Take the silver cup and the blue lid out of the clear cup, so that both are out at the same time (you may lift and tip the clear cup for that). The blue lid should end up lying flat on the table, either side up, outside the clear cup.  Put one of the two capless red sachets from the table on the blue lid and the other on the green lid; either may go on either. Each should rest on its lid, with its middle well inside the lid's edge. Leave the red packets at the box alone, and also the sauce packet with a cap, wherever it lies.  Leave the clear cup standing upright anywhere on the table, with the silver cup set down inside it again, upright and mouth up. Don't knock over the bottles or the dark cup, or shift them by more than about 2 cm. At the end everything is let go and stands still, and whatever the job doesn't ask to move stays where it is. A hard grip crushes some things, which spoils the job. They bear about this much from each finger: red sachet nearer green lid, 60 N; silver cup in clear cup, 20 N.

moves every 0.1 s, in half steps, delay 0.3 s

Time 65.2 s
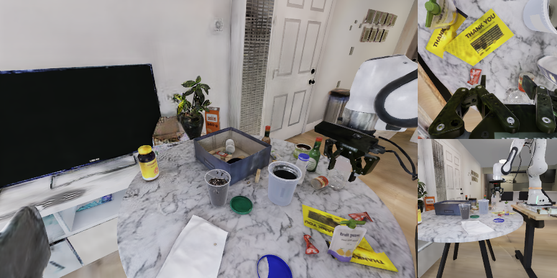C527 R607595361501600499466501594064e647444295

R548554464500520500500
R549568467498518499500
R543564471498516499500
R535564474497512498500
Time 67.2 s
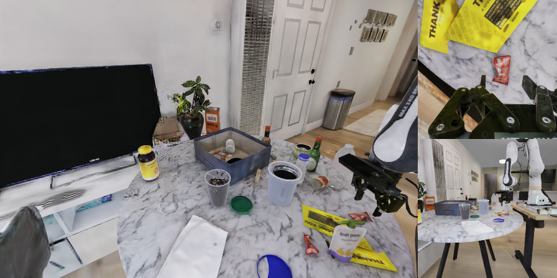C527 R628620351501600497491503600064e635453316

R502498497
R502498497
R501498496
R501498496
R501498496
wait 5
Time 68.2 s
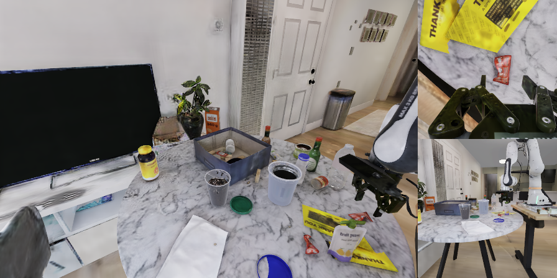C527 R628620351501600497491503600064e635453316

R499504502
R499510502503502502500
R499512502
R500520500
R503526500502500501500
R500528500
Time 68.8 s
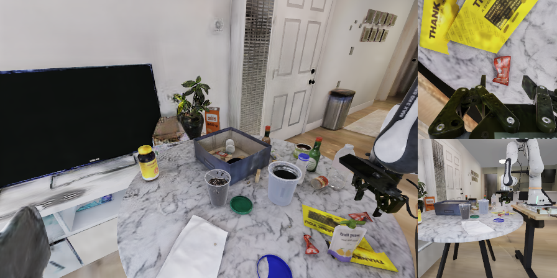C527 R628620351501600498492502600064e635453317

R500530500
R498532499
R496530502
R495532503
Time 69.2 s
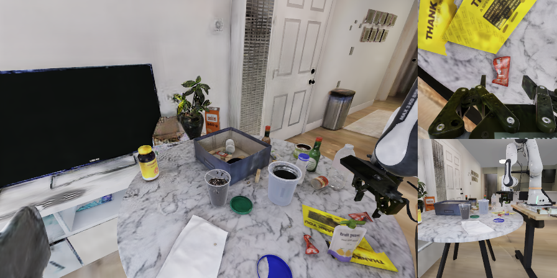C527 R628622351500600500492500600064e636454320

R493532505
R493532505
R492532507
R492534507
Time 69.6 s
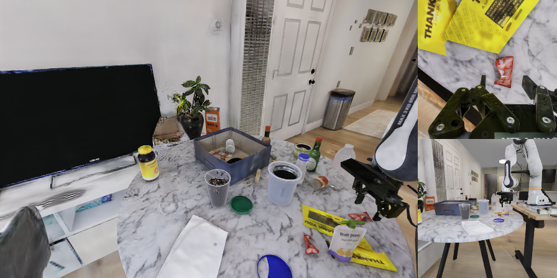C527 R628624350500600500492500600064e636456323

R492532507
R492534507
R493536505
R493530505
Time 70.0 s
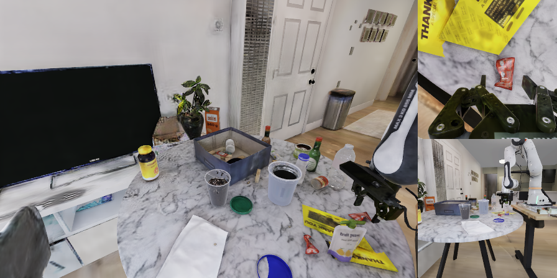C527 R628627350500600500493500600064e636459327

R493528505
R493526505
R492524507
R492524507
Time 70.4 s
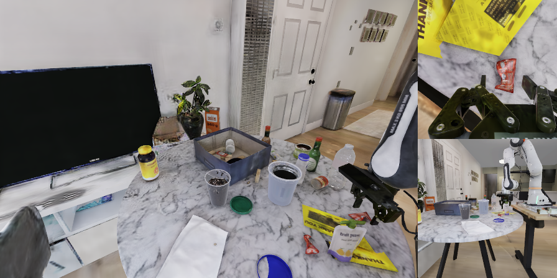C527 R629629350501600500493500600064e636461330

R492524504
R492524504
R492526504
R492526504
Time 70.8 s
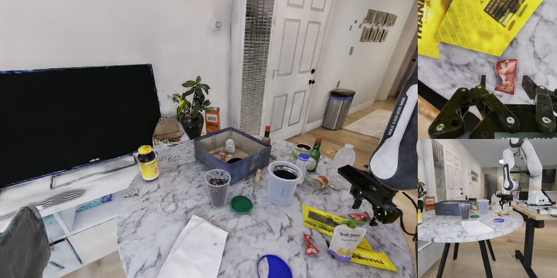C527 R629630350501600500493500600064e636462332

R493526505
R493526505
R492526504
R492524504
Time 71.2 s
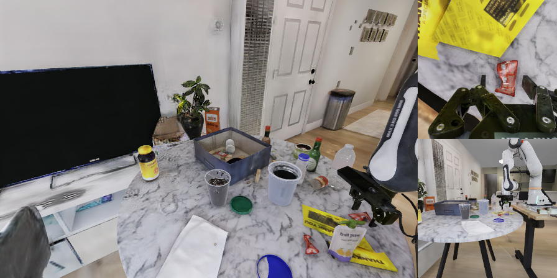C527 R629632350501600500493500600064e635464333

R492524504e508530535
R492524504e510530533
R493518505
R493512505
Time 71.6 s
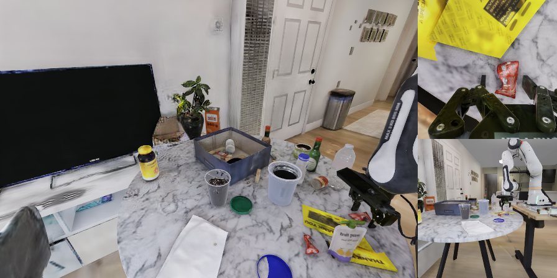C527 R628633350501600500492500600064e636465335

R496508505
R495508503
R495508503
R495508503
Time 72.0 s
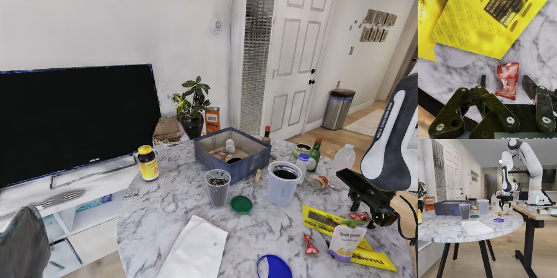C527 R628634350500600500492500600064e637466336

R495508503
R495508503
R496508502
R497508500
R498508499
R498508499
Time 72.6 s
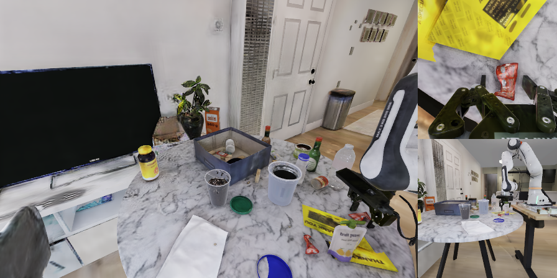C527 R628634351500600500492500600064e637466336

R500500500500500500500
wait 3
R500494500
R500490500
R500490500
R500490500
R498490499
R498490499
R498490499
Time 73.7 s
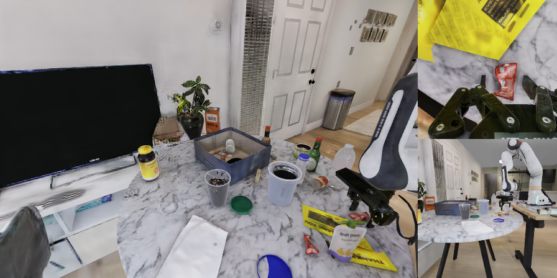C527 R628634351500600500492500600064e637466336

R498490499
R500490497
R500492497
R502496494
R502498494
R502500494
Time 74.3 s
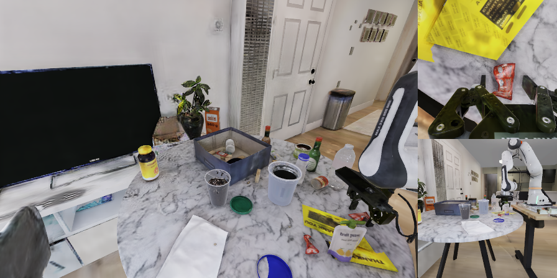C527 R628633352500600500492500600064e637466335

hold
hold
hold
hold
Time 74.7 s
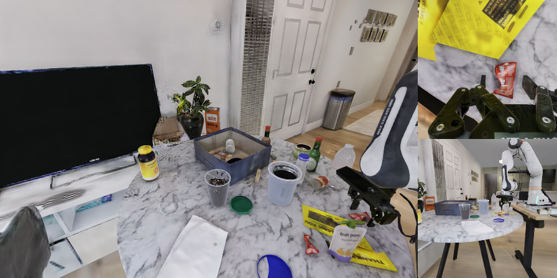C527 R628632351500600500491500600064e637465335

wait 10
R500500503500502500460
R500500503500502500460
R500500503500502500460
R500500503500502500460
R500500503500502500460
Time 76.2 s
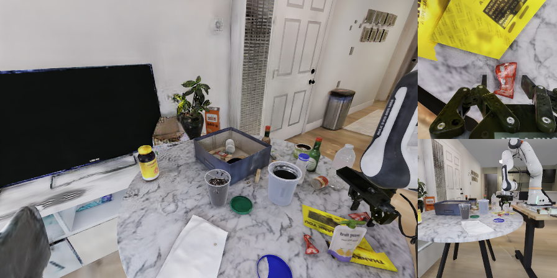C527 R628632351500600500491500600056e637465335

R499500502500500500469
R499478502498500499470
R497458500497500500470
R483424499496498499470
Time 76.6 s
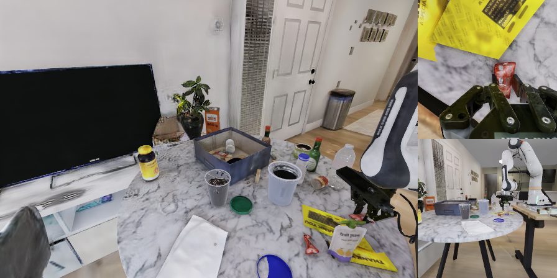C527 R628632351500600500492500600030e636464334

R468394498493494499490
R442396493494486501490e470410327
R414404483498480503490e488424346
R397418473496476505490e511442376
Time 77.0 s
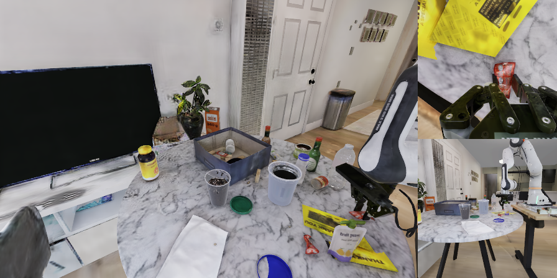C527 R628628352502600500493501600030e634461328

R423446468495480503490
R437462471496482502490
R445470480497480500490
R437472486498478499490
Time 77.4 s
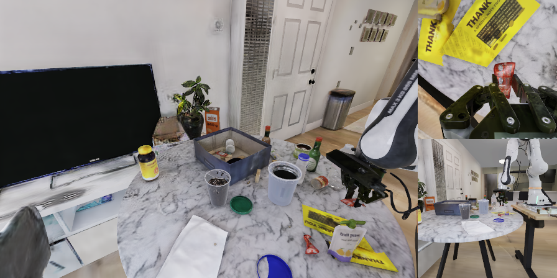C527 R616616354501600500485500599030e629451309

R450478489498482499490
R443478491498482499490
R438476492497480498490
R427474493497476498490
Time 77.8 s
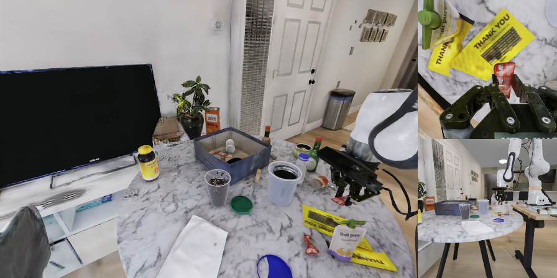C527 R605611351500600500475500597030e631449303

R444478497497482498490
R442482490500480497490
R439486480500476497490
R428486472500472497490
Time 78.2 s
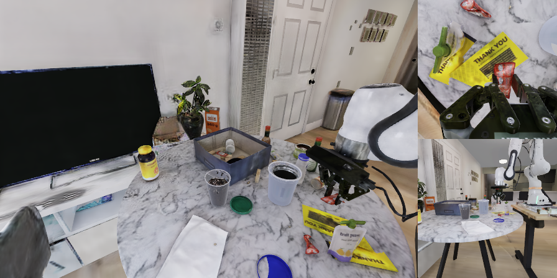C527 R594608349499600500466500594030e632448300

R446490475498478496490
R443494468499478494490
R444498464499474494490
R435500457499472494490
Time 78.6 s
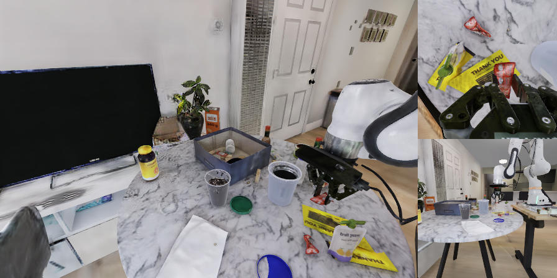C527 R583605347498600500456499590030e631448298

R452504465499478494490
R451510462499476494490
R450516461501474493490
R443522453501470493490
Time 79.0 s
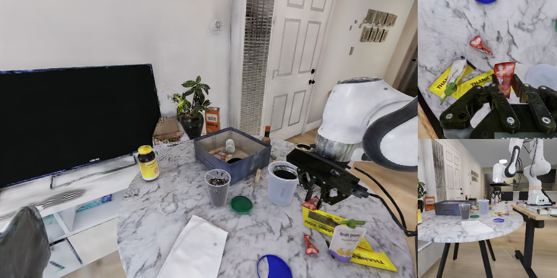C527 R573603340497600500447499585030e629448296

R456522465501476493490
R456530463501474493490
R451534462501474493490
R443540453501470493490
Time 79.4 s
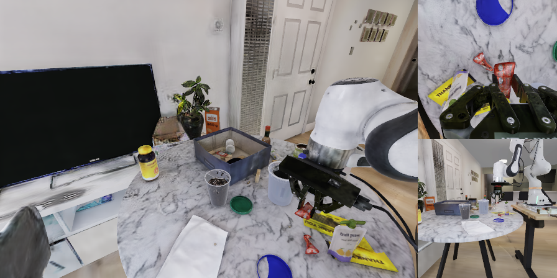C527 R564603333497600500438498578030e627448294

R456536465501476493490
R454544464501476493490
R453552463501474493490
R445558457501472496490
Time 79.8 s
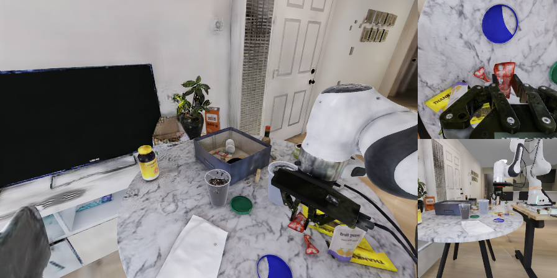C527 R556605325497600500430498571030e622450293

R456552468501476496490
R455560467501476496490
R455564470501478496490
R455566470500478497490
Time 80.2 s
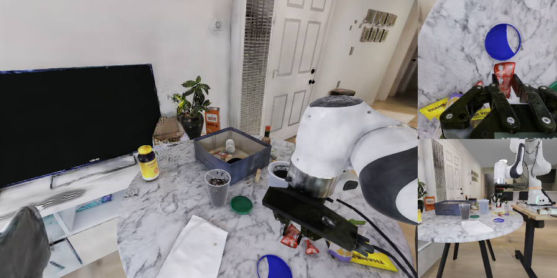C527 R549608318498600500423499564030e615453292

R463560476501480498490
R476562489501486498490
R487560497501490498490
R493558502500492497490
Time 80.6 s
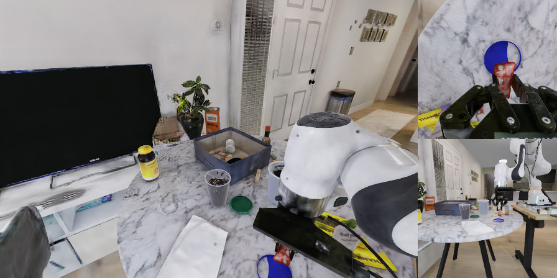C527 R543614312499600500418500557030e608457290

R496554505500492497490
R496550505498492499490
R498546503498494499490
R499544504
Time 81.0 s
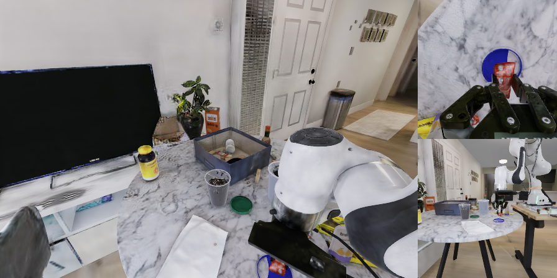C527 R541619310500600501416499555030e602461290

R499542504
R501540506
R501534506
R501530506
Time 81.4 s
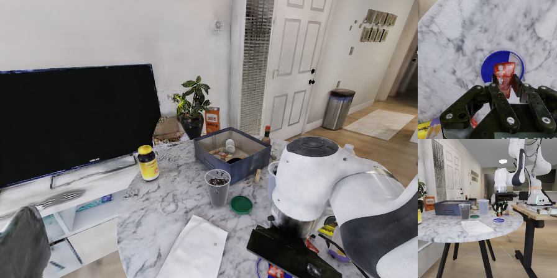C527 R540623310500600501416500554030e599463290

R501524506
R502522504
R502520504
R503522505
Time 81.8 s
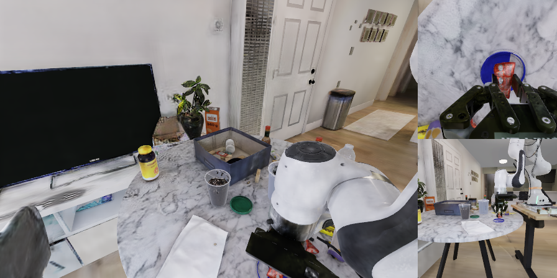C527 R540625310500600501416500554029e598465291

R503520505
R502516504
R499508502
hold
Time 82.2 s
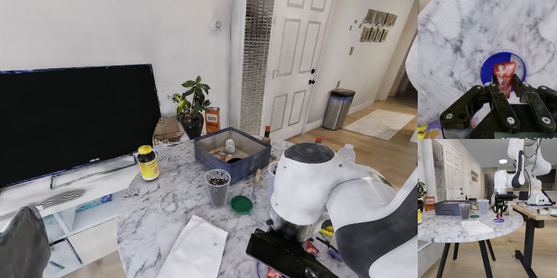C527 R540626310500600500415500553029e597465291

hold
hold
hold
hold
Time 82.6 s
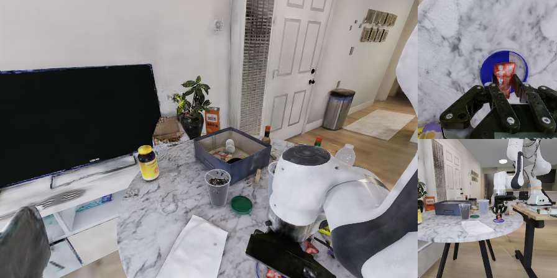C527 R540628311500600500415500552029e596467293

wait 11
R503498500500500500517
R503498500500500500517
R503498500500500500517
R503498500500500500510
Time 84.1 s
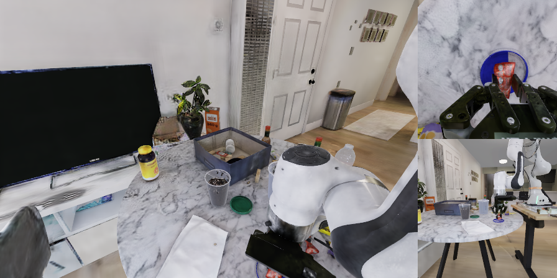C527 R540628311500600500415500552029e596467293

R503462500
R503428500
R519416518496488499494
R536412536490476500494
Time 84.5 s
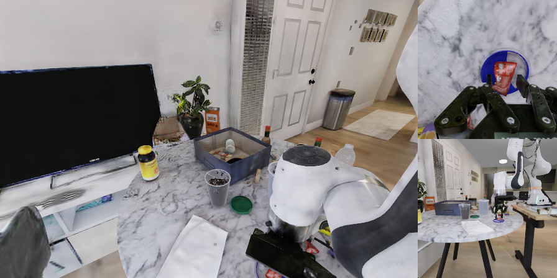C527 R540628311500600500415500552046e597466293

R557434557486466499495
R570458570480460500500
R574478574479458501500
R573488570479456501500
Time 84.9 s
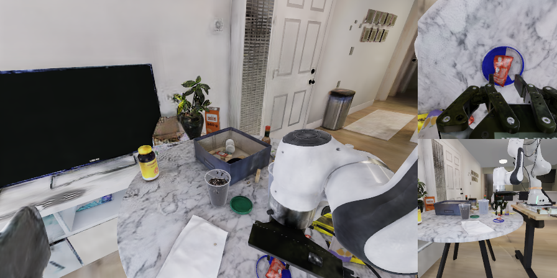C527 R541620313501600497412503547040e602461294

R570496560479456501500
R565498546482458501500
R554496535483466502500
R546498523487472500500
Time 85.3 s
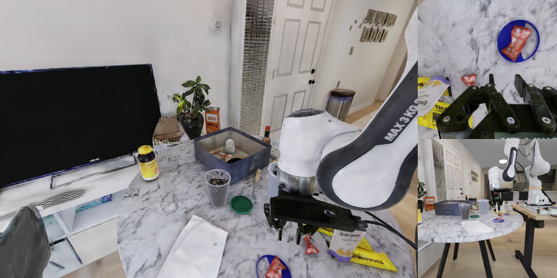C527 R553617324504599487404508527040e610458302

R538498517490478500500
R531498512492482501500
R528500509494486501500
R525500510494488501500
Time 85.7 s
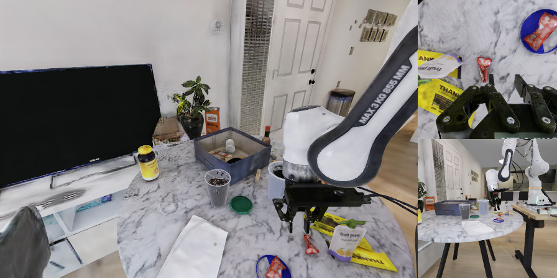C527 R562618330508598480401510510040e613458307

R523500510496490502500
R520500510497490500500
R520500510497490500500
R520500510497490500500
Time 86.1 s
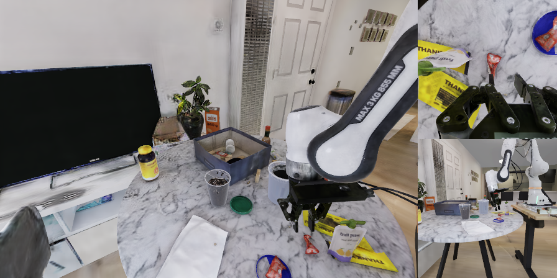C527 R566618331510597477401511503040e614458309

R517500511497492500500
R511498511
R507498511
R504498508
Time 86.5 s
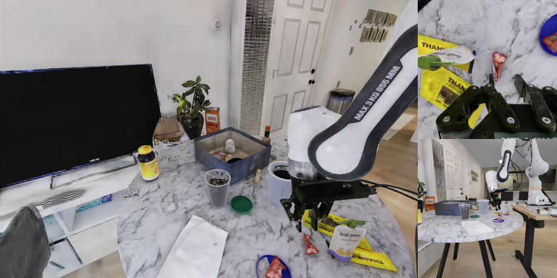C527 R569619332511597476401511499040e615458310

R502498507
R502498507
R502498507
R502498507
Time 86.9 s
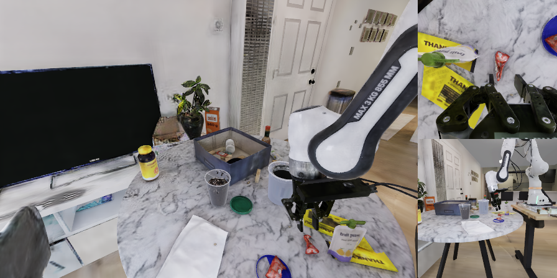C527 R570619332511596476401511498040e615458310

R501498506
R500498503
hold
hold
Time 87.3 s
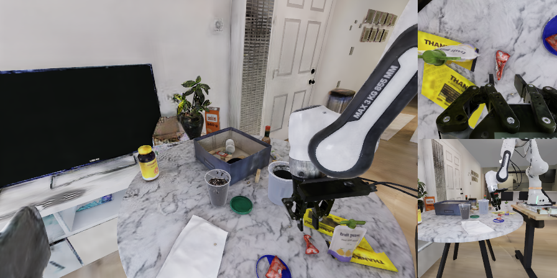C527 R570619333511596475401510498040e615458311

hold
hold
hold
hold
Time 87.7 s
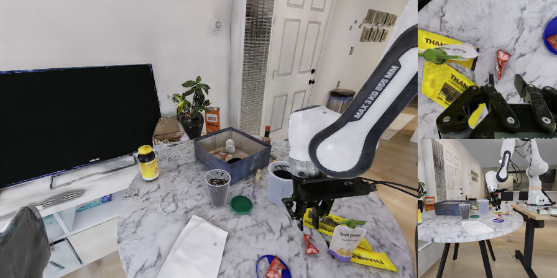C527 R570619333511596476401511497040e615458311

R500514497
R502530491
R503546487
R505560484
R505564484
R505562487
R504558488
R502552491
R499540494
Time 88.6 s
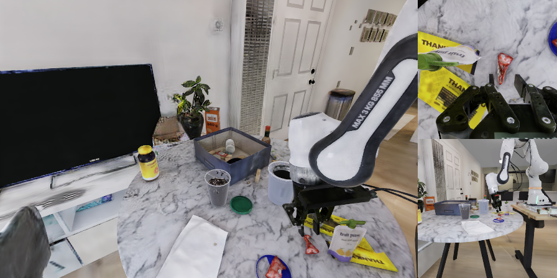C527 R571623331512596475401511496040e613461313

R497530498
R496524499
R494520501
R494516501502504501460
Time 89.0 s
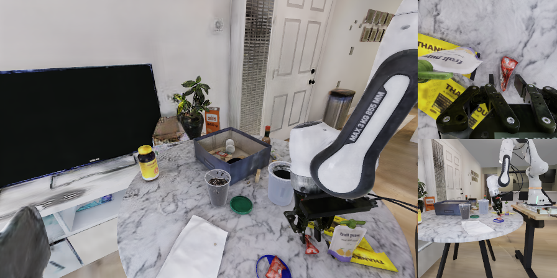C527 R572628329512596475401512496040e610464315

R496512499502502501460
R496506499500502500463
R496502499500500500474
R497498498500500500484
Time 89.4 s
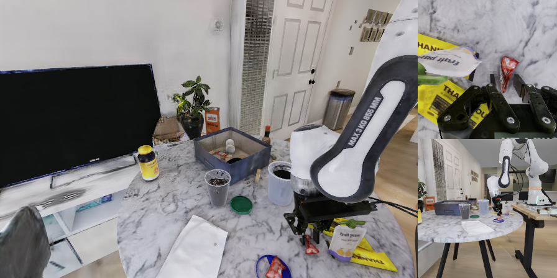C527 R572630330511596476401511497032e609465316

R498496499500500500488
R495476503500500500488
R493456509500498500488
R477426526500504500490
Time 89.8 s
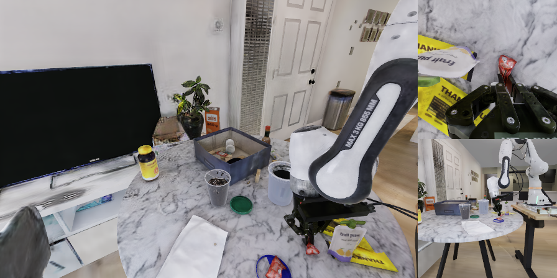C527 R571631330511596476401511498012e608465316

R467396535501508498490
R455406541504526498490
R448426541507540498490
R448454533507550498490
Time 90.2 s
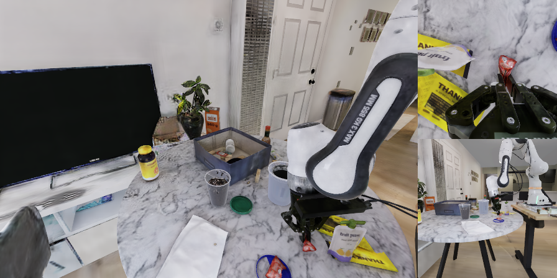C527 R568628331510597476400510498012e609464315

R449476529505554497490
R448488531505556497490
R446494534505558497490
R442498541505558497490
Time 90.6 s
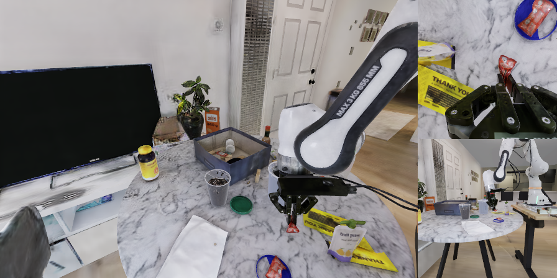C527 R558618338504598478402507517012e612460312

R442502548505558497490
R443504560504558498490
R445506566502558497490
R450508577502558497490
